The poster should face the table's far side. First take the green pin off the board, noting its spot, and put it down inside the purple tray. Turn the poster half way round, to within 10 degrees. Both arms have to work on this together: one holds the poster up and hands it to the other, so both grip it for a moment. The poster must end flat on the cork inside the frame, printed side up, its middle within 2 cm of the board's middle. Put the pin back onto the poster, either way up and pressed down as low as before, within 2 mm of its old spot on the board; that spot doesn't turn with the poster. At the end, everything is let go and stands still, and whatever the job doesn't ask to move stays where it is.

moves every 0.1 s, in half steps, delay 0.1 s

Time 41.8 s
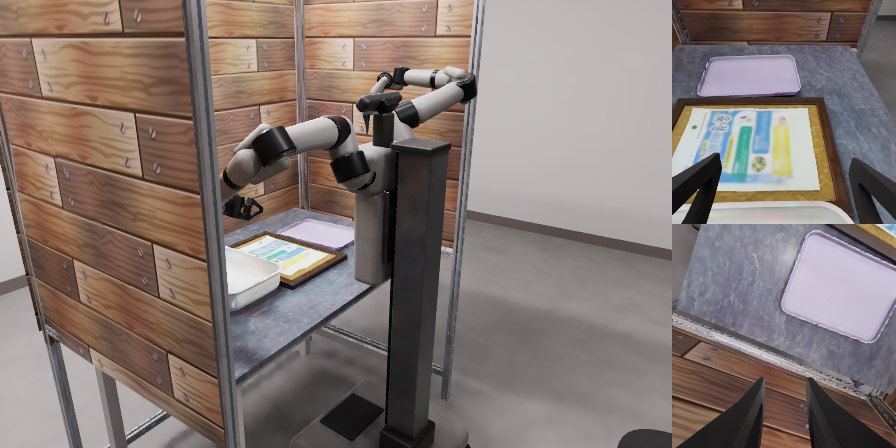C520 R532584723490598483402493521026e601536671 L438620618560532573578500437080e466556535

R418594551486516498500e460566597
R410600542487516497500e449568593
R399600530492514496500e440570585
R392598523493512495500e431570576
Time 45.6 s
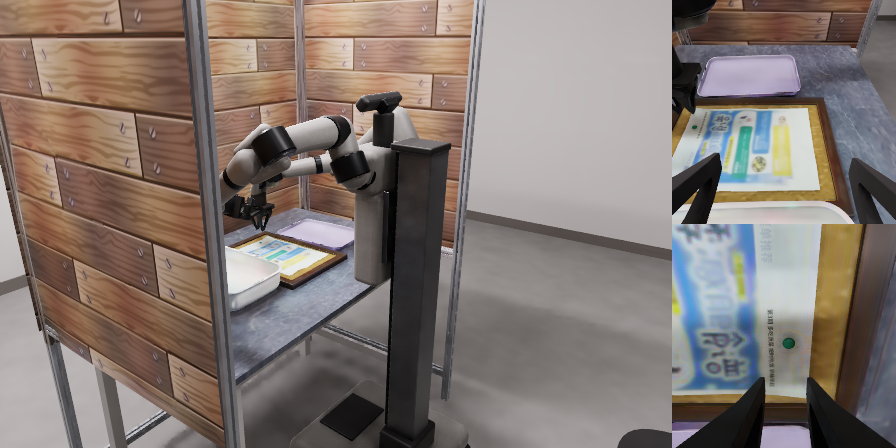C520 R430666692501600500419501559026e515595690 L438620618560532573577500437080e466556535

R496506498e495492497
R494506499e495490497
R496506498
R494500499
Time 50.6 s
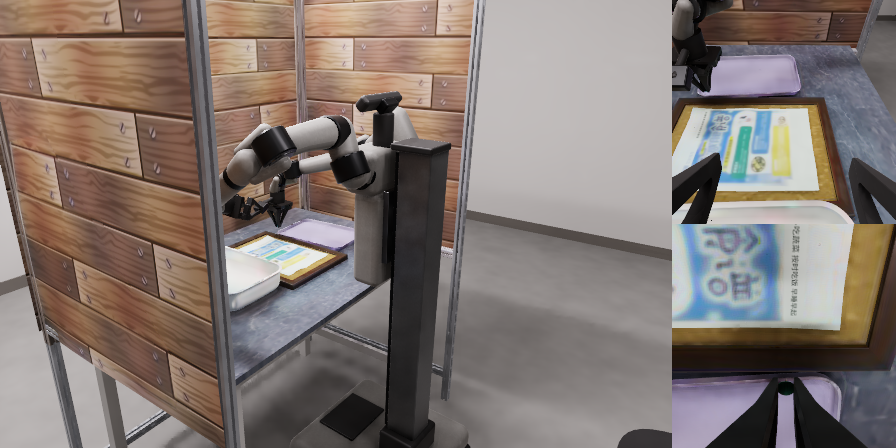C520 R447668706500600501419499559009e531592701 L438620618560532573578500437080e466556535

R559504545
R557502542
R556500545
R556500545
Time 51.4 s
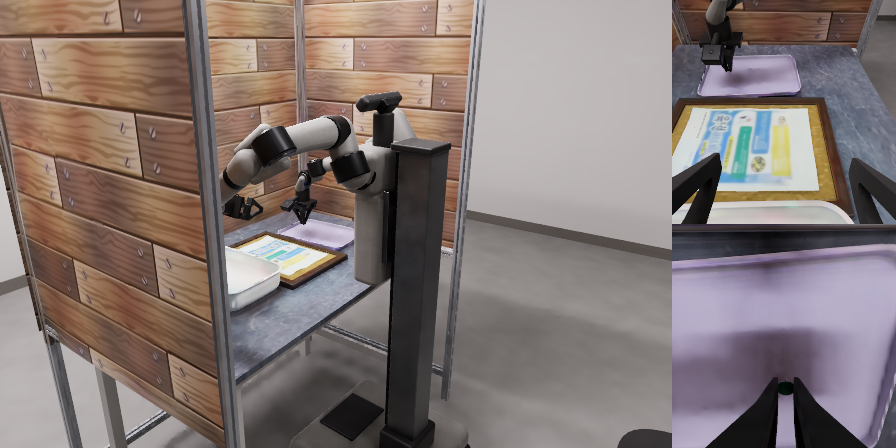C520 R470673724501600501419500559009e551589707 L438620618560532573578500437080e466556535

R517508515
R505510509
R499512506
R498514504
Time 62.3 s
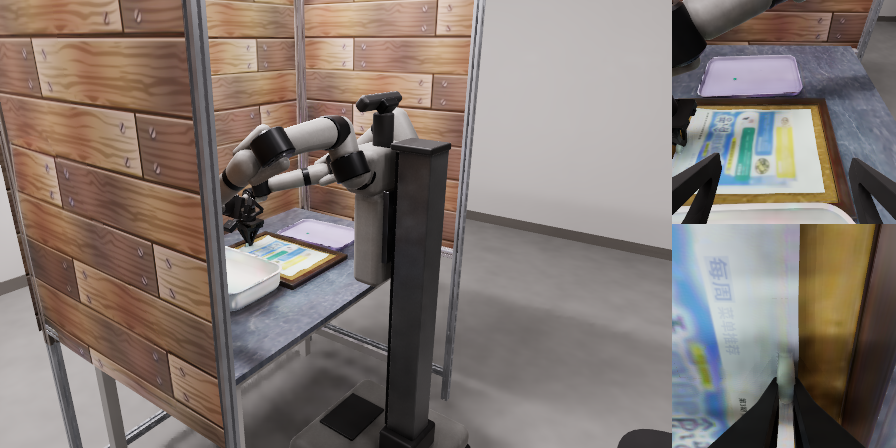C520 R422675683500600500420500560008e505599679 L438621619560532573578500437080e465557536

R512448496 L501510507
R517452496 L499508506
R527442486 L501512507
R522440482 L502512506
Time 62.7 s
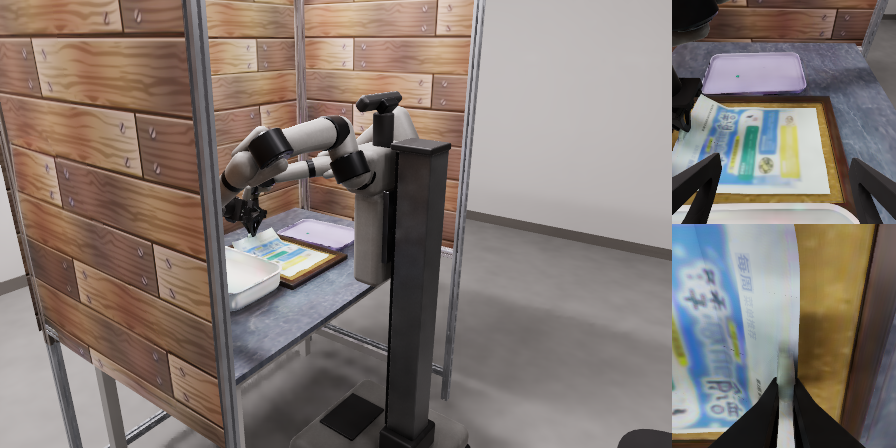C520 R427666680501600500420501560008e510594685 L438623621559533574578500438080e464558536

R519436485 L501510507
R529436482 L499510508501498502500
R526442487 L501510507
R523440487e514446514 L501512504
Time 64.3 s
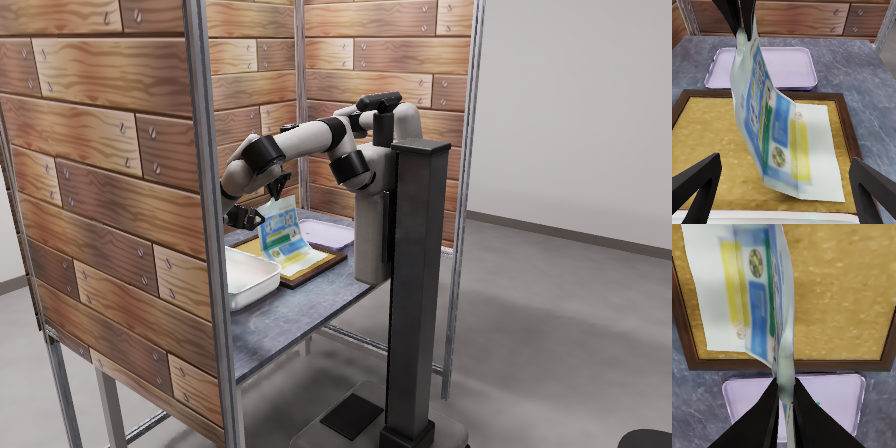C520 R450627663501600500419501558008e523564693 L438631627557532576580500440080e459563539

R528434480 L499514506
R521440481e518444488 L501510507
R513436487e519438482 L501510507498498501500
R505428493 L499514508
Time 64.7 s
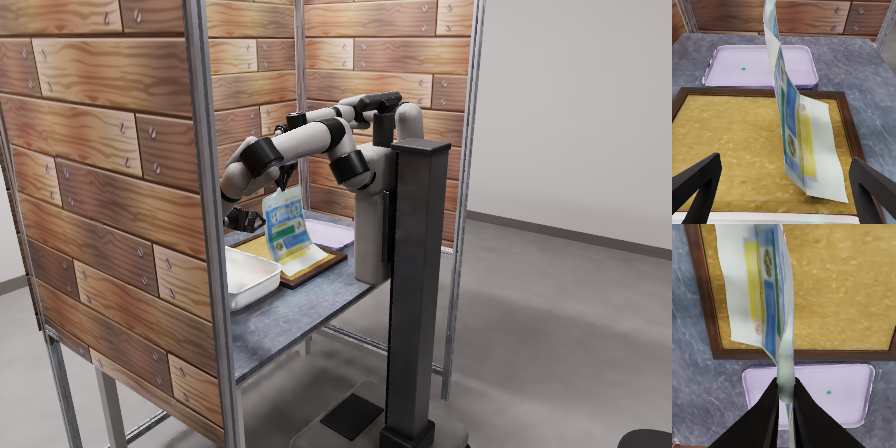C520 R457616658502600500419502559008e527555692 L437633628556532576581500441080e458564541

R497416497 L500516510
R496418498 L502518512
R496446501e518446475 L514518524
R496474501e513462482 L522518534
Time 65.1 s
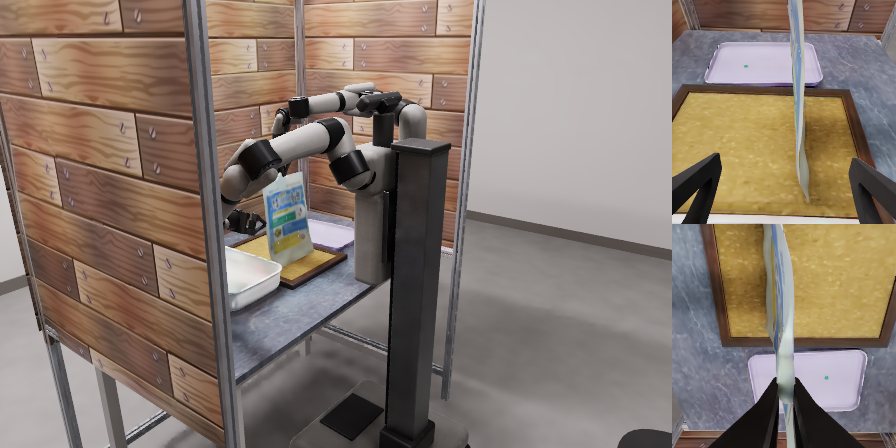C520 R457603657501600499419501559008e530546688 L438637631555533577581501442080e457566542

R497490503 L528516534
R497494503 L522510521
R497494503 L515508516
R496494501 L514510517
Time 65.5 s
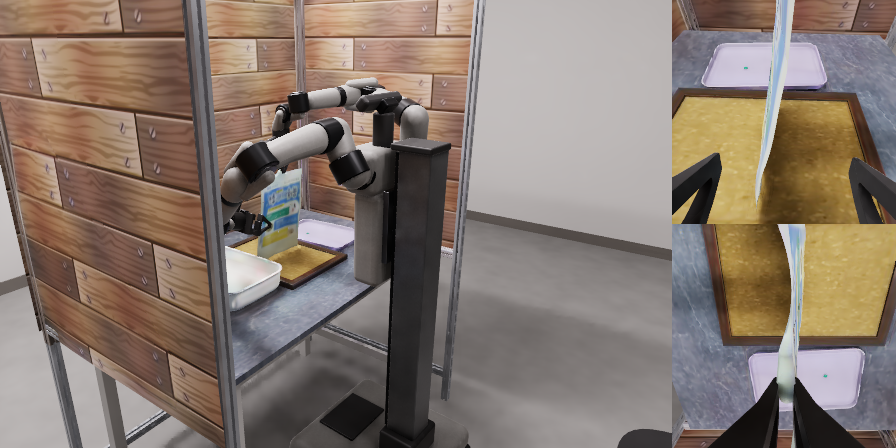C520 R457603657501600500419501559008e531543686 L441639635555533577581501441080e455568544

R497494500e506480488 L518508519
R499496498e507478487 L517508515
R499494498 L513506510
L512506508
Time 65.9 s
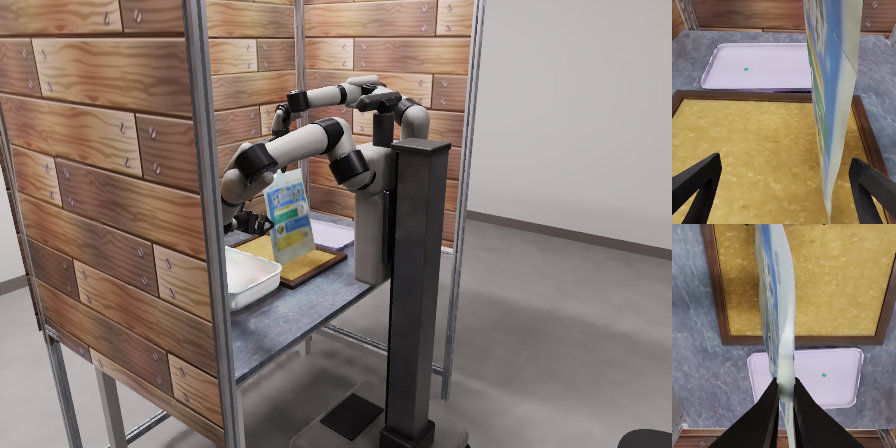C520 R456602658500600500419500559008e531541685 L443640638555533577581501442080e454568545

L512506508
L510506510
L513506510
Re507482489 L511504507
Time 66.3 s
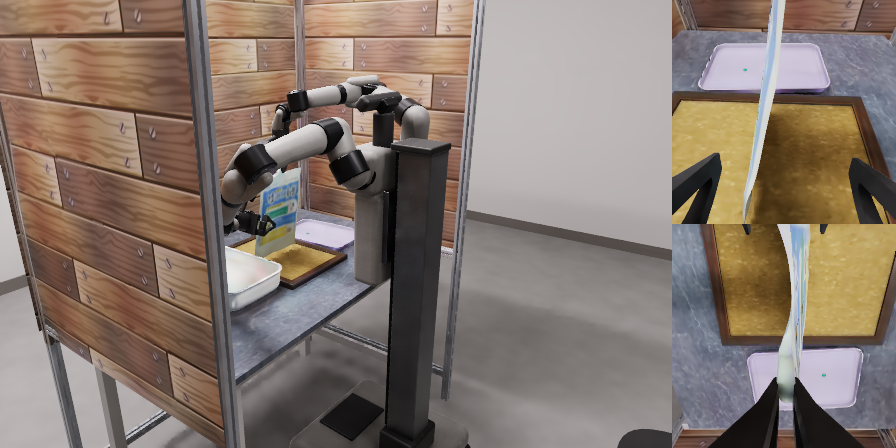C520 R456602658500600500419500559008e532540685 L444641640555533577581501442080e454569545

Re507484489 L508504504
R498496501 L503502500
R498496501 L503502500
hold
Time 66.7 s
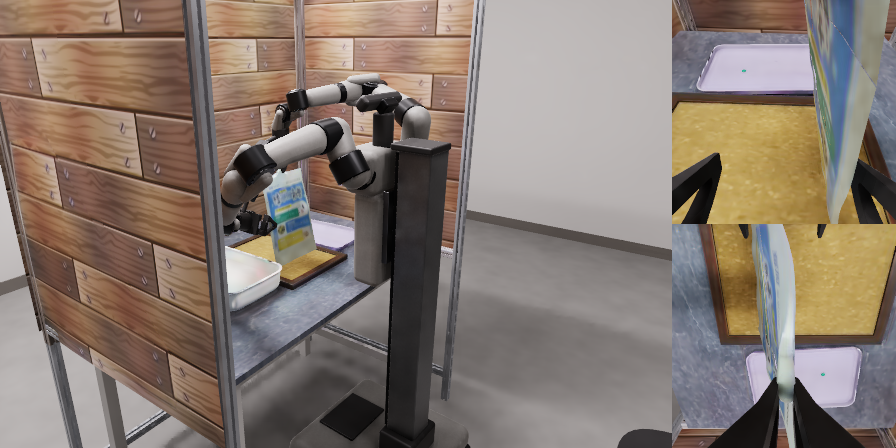C520 R456602658500600501419500559008e532539684 L445641641555533577581500441080e454569546

L503502500
hold
hold
hold
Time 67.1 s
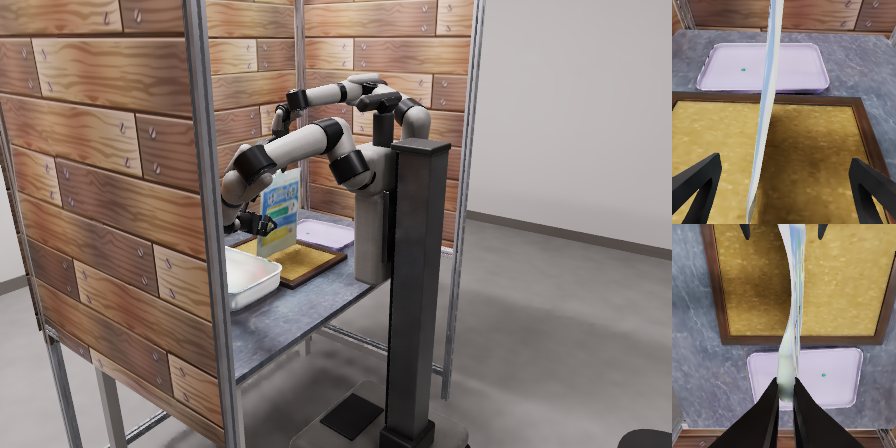C520 R456602658500600500419500559008e532539684 L445641641555533576581500441080e454569546

hold
hold
hold
hold
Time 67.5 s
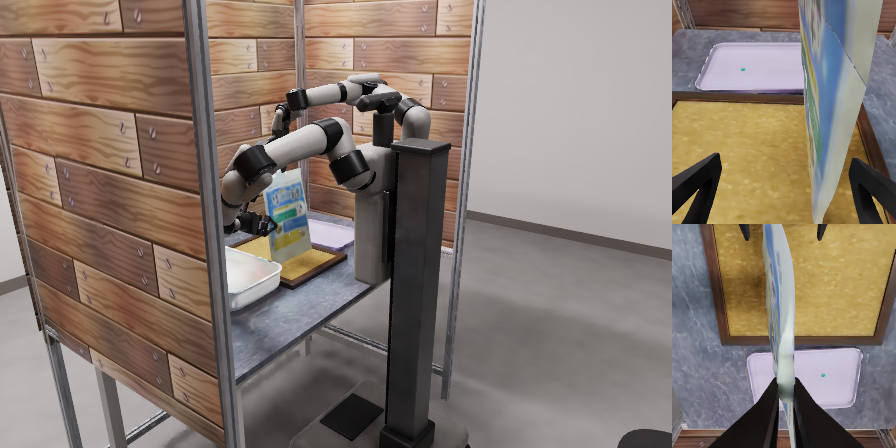C520 R456602658500600500419500559008e532539684 L445641641555533576581500441080e454569546

hold
hold
hold
hold
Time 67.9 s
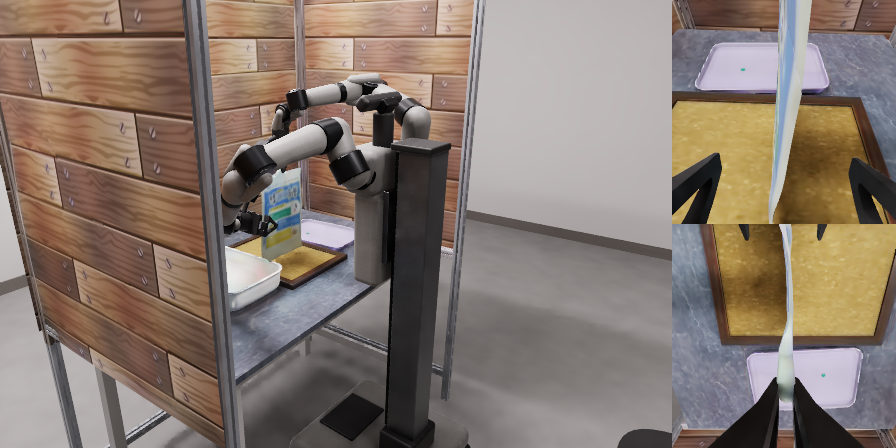C520 R456602658500600500419500559008e532539684 L445641641555533576581500441080e454569546

hold
hold
hold
hold
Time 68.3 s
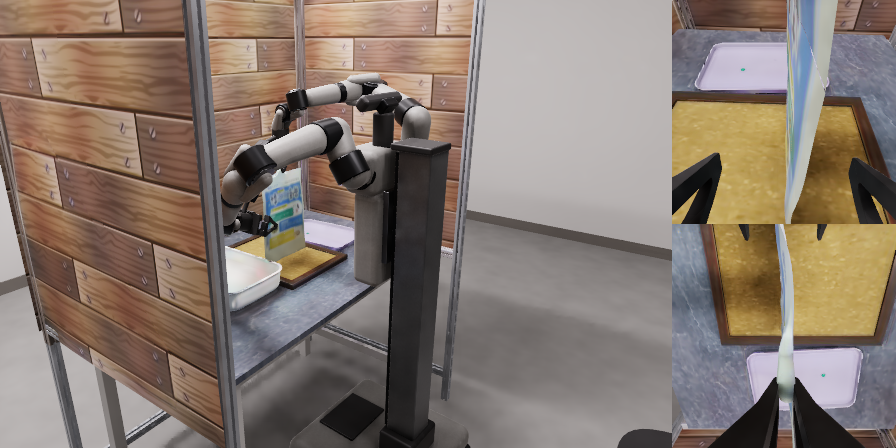C520 R456602658500600500419500559008e532539684 L445641641555533576581500441080e454569546

hold
hold
hold
hold
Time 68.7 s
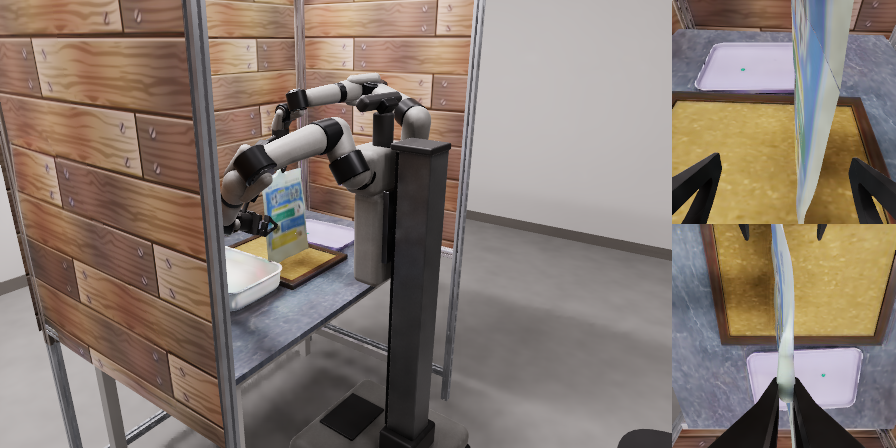C520 R456602658500600500419500559008e532539684 L445641641555533576581500441080e454569546

hold
hold
hold
hold
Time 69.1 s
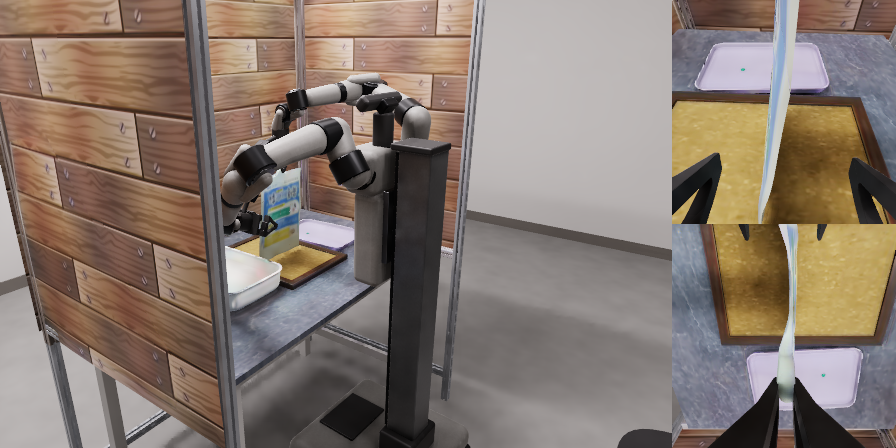C520 R456602658500600500419500559008e532539684 L445641641555533576581500441080e454569546

hold
hold
hold
hold
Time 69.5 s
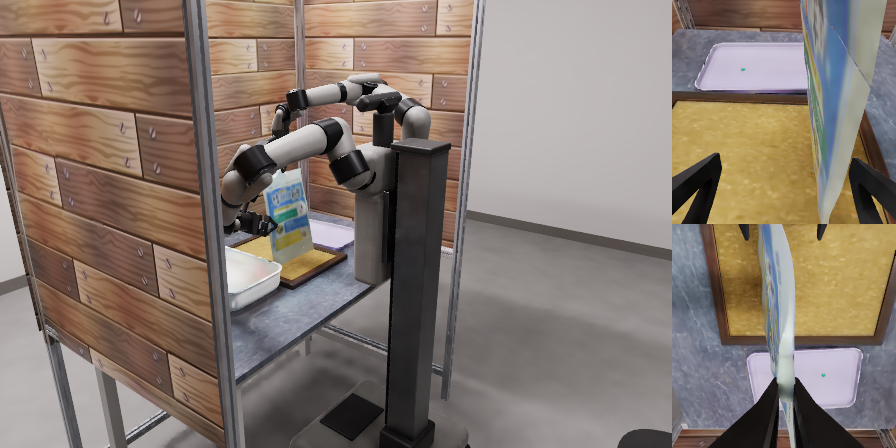C520 R456602658500600500419500559008e532539684 L445641641555533576581500441080e454569546

hold
hold
hold
hold
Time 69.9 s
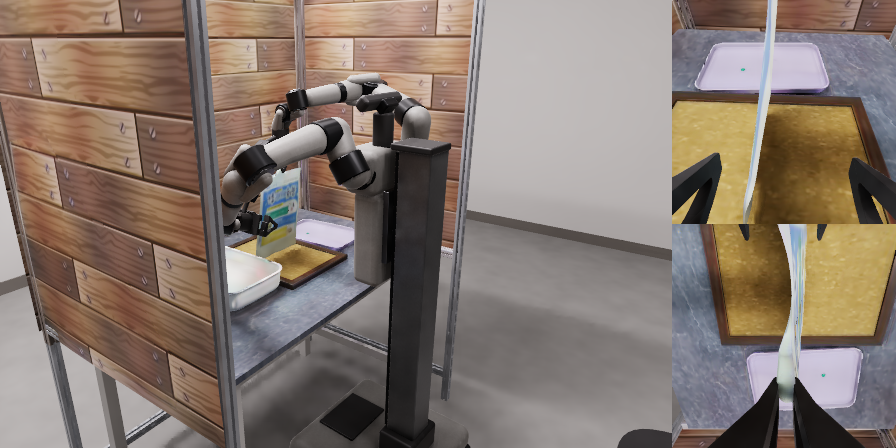C520 R456602658500600500419500559008e532539684 L445641641555533576581500441080e454569546

hold
hold
hold
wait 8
L500498500500498500460
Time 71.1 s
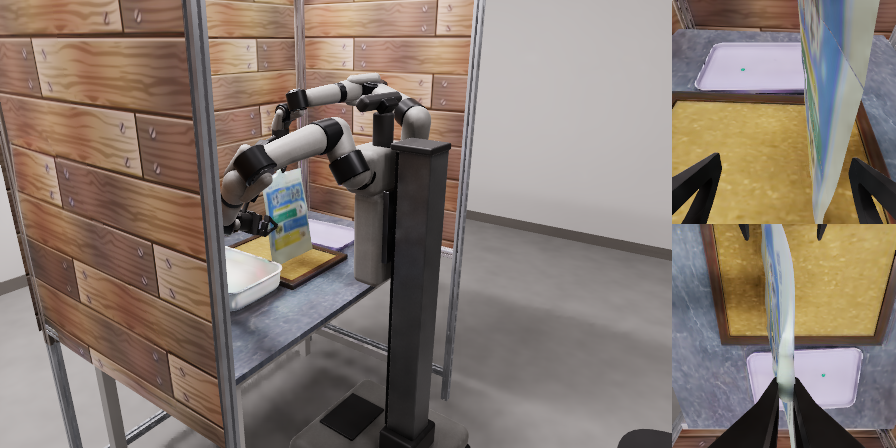C520 R456602658500600500419500559008e532539684 L445641641555533576581500441080e454570546

L500498500500498500460
L500498497500500500460
L497498497501500502460
L499498498501500502471
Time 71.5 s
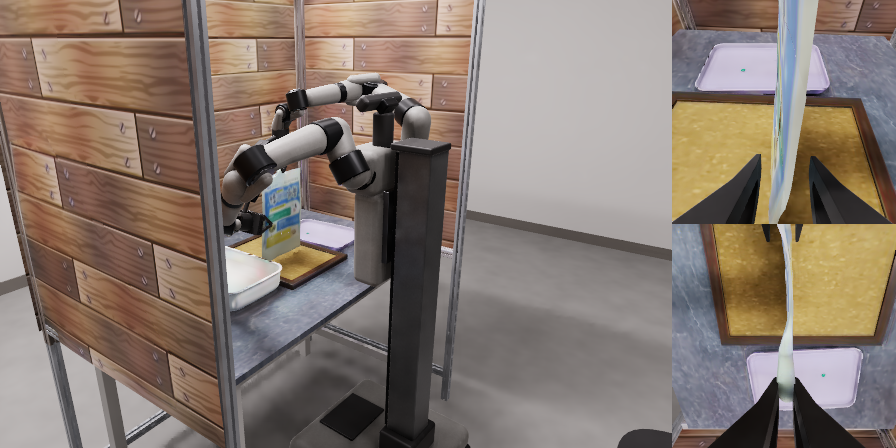C520 R456602658500600500419500559008e532539684 L445641641555533577581500442021e454570546

L500496500500500500488
L497496500500500500492
L497496500501500502492
L498496501500500500492
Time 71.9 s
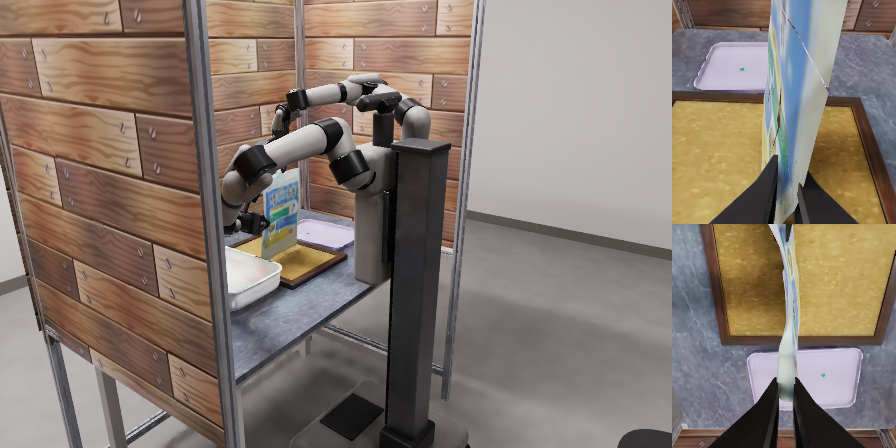C520 R456602658500600500419500559008e532539684 L446642641555533576581500441009e454570546

L501496502
hold
hold
hold
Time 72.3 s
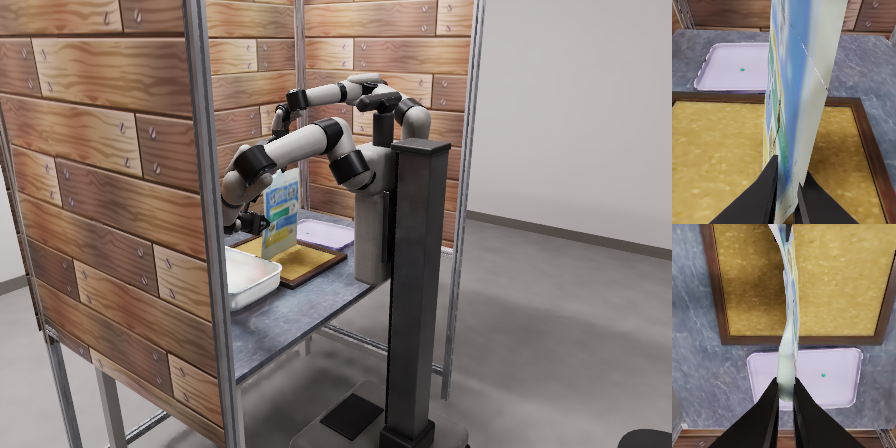C520 R456602658500600500419500559008e532539684 L446642641555533576581500441009e454570546

R500498500500500500519
R500498500500500500519
R500498500500500500515
hold
hold
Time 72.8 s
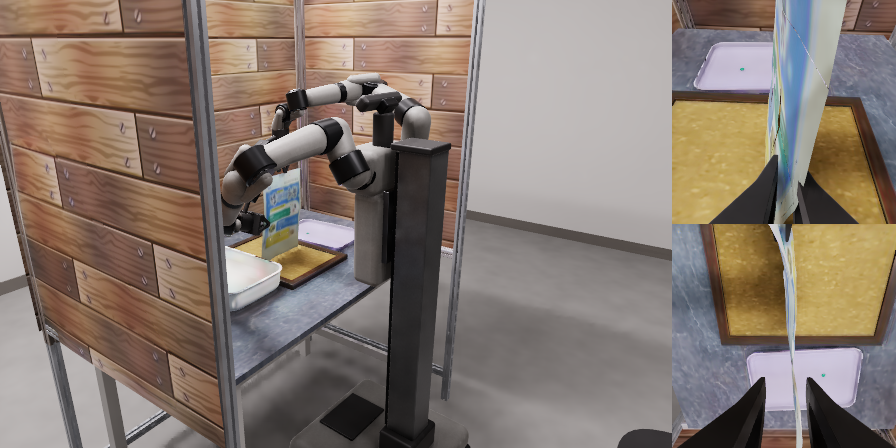C520 R456602658500600500419500559025e532539684 L446642641555533576581500441009e454570546

hold
hold
R502472512
R504444525
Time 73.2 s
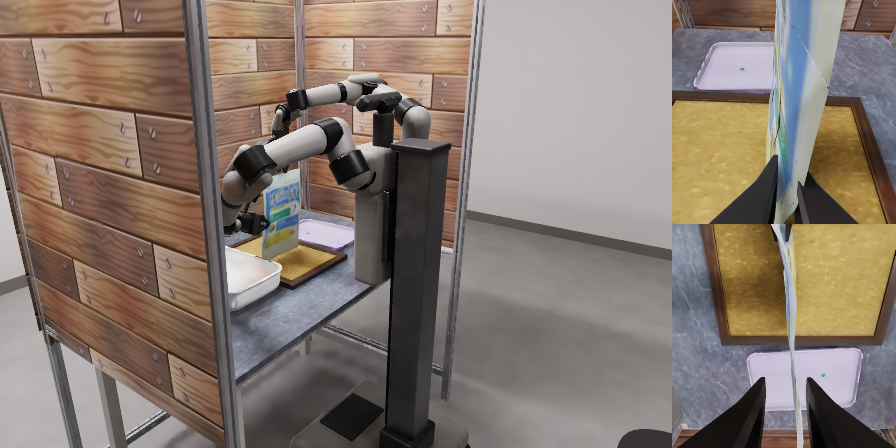C520 R456602658501600500419501558025e533538683 L446642641555533576581500441009e454570546

R504432533
R507462551
R511492565
R517506579
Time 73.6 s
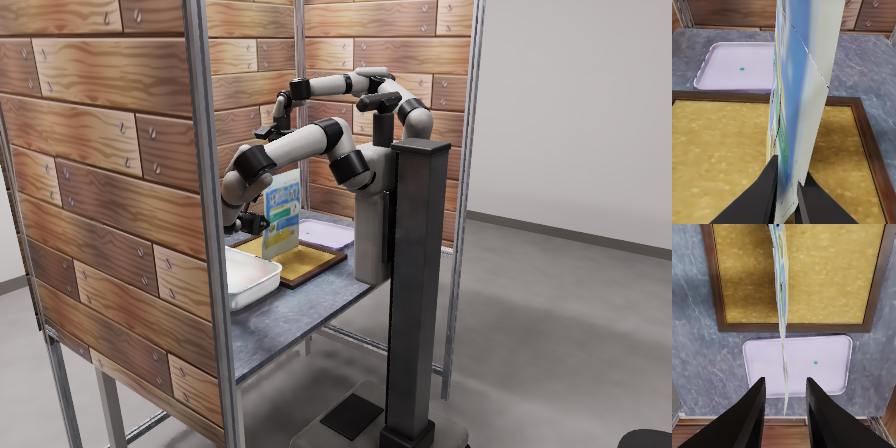C520 R457593665500600501418499558025e539534682 L446642641555533576581500441009e454570546

R511504552
R510504551 L498486501499506508492
R511508558e527496504 L497476503498512517492
R516512577e532498508 L498466507498516522492
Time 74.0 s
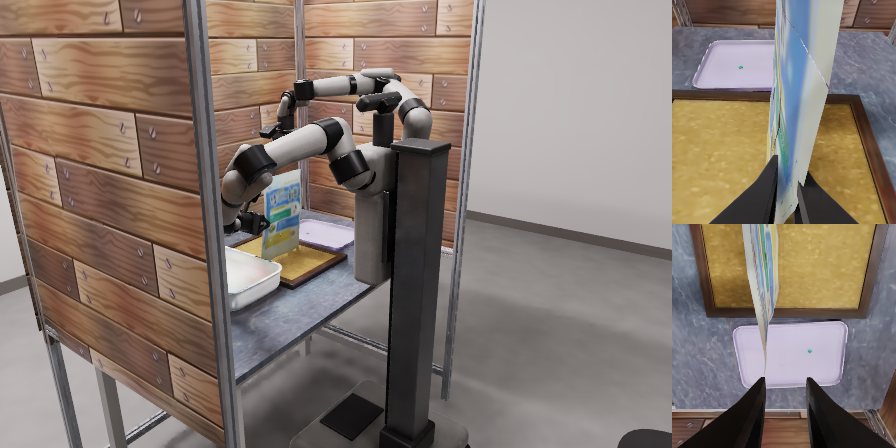C520 R459594676500600501418500557025e544535685 L446641641556535575580501440009e454569546

R511504552 L498472507500510516492
R508506545 L498474504500510516492
R508520555 L497476500498512520492
R513530574 L495468504498514522492
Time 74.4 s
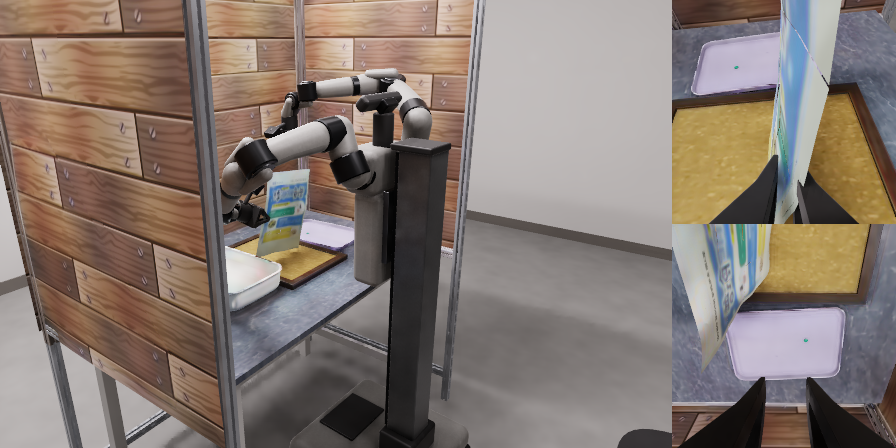C520 R461597687500600501418500558025e548535686 L446637642558543569574509433009e454566546

R511522552 L494474505498510514492
R510524544 L497478503498510514492
R507534551 L498480501497514518492
R512546562 L498472507498516522492
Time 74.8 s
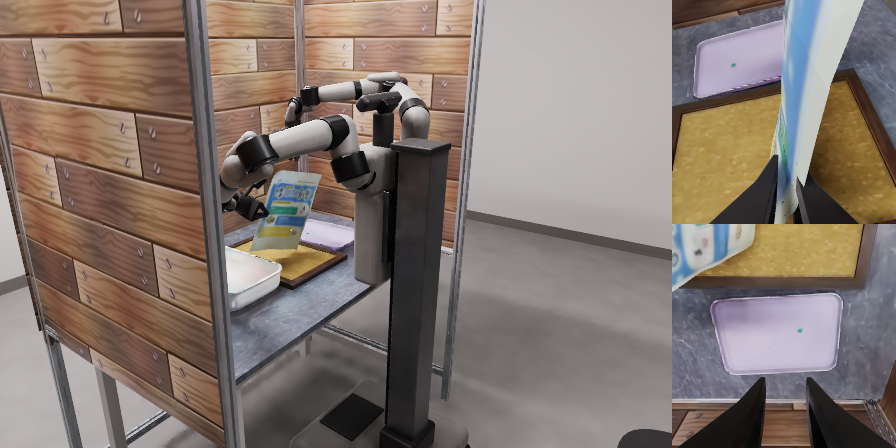C520 R463602698500600501418499558025e550539689 L445633642558551564567516427009e455562546

R512534544 L498478507498510517492
R509534537 L499482506497512515492
R505542542 L501482504497514518492
R511558552 L499476508499516521492
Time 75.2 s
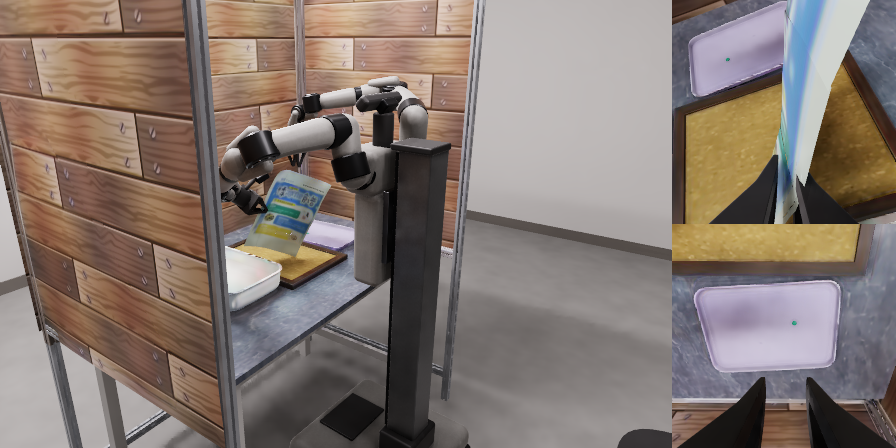C520 R464610706500600501419499558025e551542692 L444630642556560558558521422009e456560546

R512542537 L499480508500512516492
R508538532 L501484507498512514492
R503546536 L501484504497514518492
R508558545 L499478508498516522492
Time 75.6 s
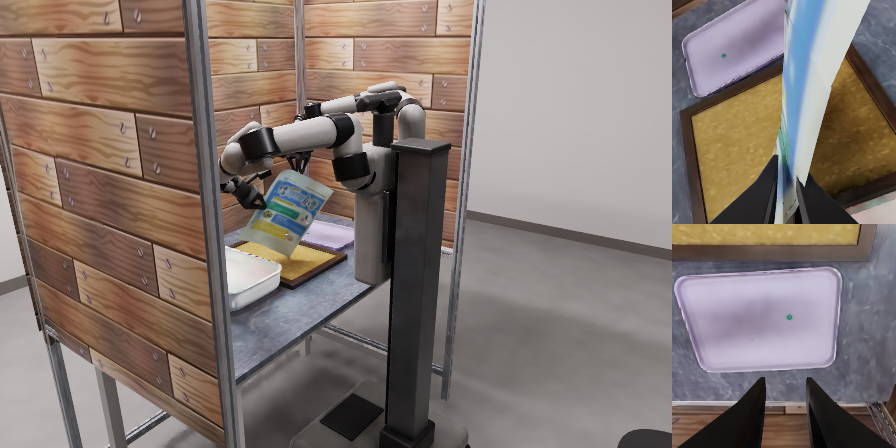C520 R466619714500600501419499558025e551547695 L443628643553567552549526417009e457558547

R511544530 L499482508500512516492
R511542530 L501486507498512514492
R504548537 L501488504497516518492
R509560547 L498482507498518522492
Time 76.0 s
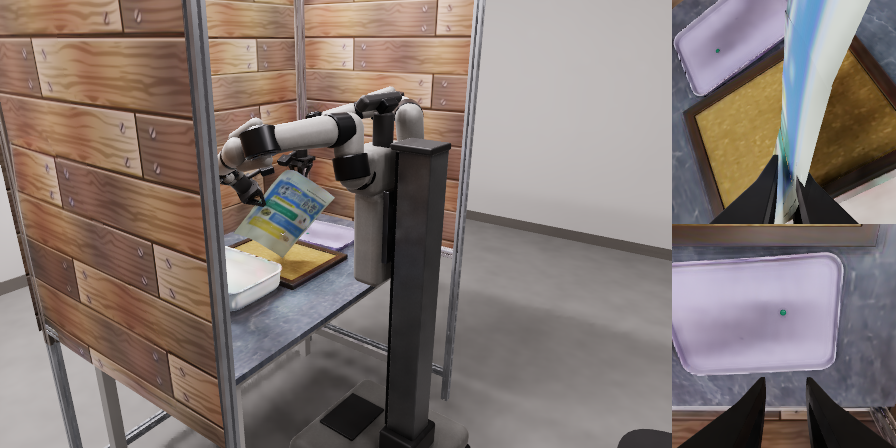C520 R467629721500600501419500558025e550552698 L442625643549574546539529413009e457556547

R507542528 L501482507500512516492
R503540523 L504488505498512514492
R501546533 L501490504497516518493
R507560541 L499486506499518521492
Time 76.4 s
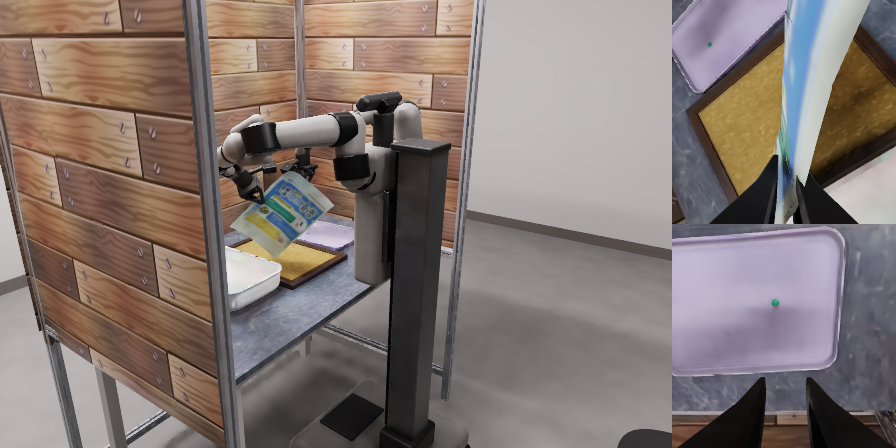C520 R469638729500600501419500559025e549557700 L441624643543580541528531409009e457554548

R504542525 L501484507501514514492
R499538524 L502488506498514514492
R495544532 L499492506497516518493
R504558540 L499488506498518522493
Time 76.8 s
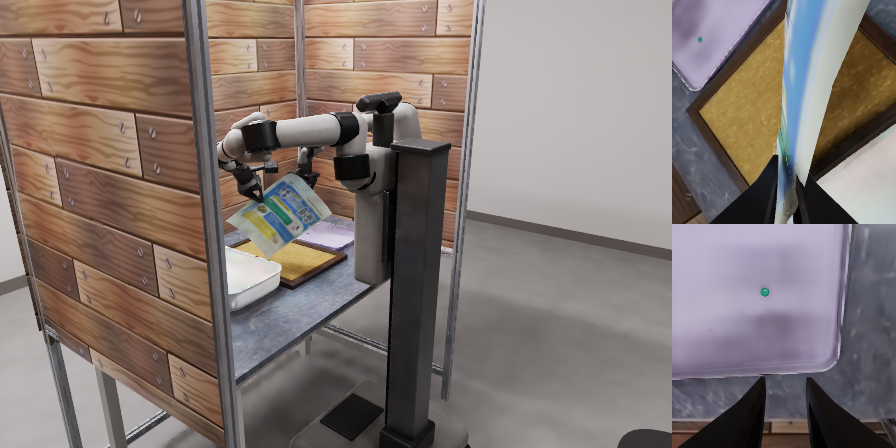C520 R470648736500600501419500559025e547563702 L440623644537586536516532407009e457553549

R505544522 L504490505500514516493
R497514505 L501490504499516518493
R487494497 L495494504497522528493
R492492499 L495492507495528532493
